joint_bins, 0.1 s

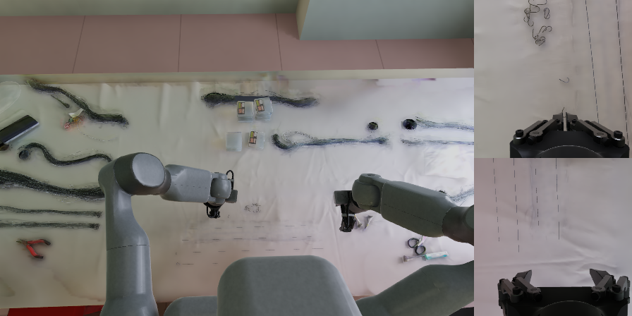R joints 71 35 -145 108 39 -20 -36, 363 -379 124, 0 -1 -100, 100 -1 0, 88. L joints -35 -83 118 -85 -70 32 19, 417 71 25, 0 1 -100, -99 11 0, 7. Camera 58 22 1312, 42 -3 -91, -3 -100 2

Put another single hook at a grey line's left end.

128 128 128 128 128 128 128 255 126 129 128 126 128 129 128 0
